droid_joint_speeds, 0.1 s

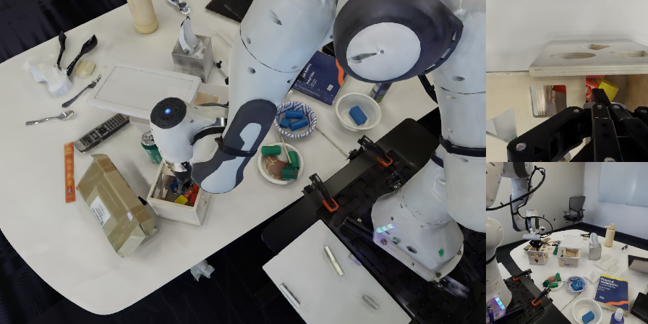R joints 26 36 11 -124 -20 159 17, 430 343 131, 1 -1 -100, -59 81 -1, 0. Camera 60 470 978, 35 -30 -89, -63 -78 1

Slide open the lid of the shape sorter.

[-0.06, 0.00, 0.00, 0.00, 0.00, 0.00, -0.06, 1.00]
